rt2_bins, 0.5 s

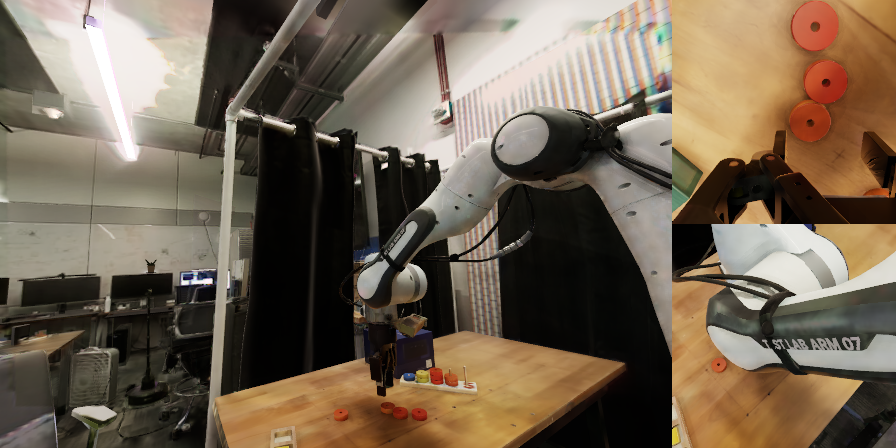R 564 100 56, -1 2 -100, -60 80 2, 54. Camera -84 503 379, 90 -40 14, -40 -92 -5

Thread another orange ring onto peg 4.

0 128 128 128 128 128 128 89
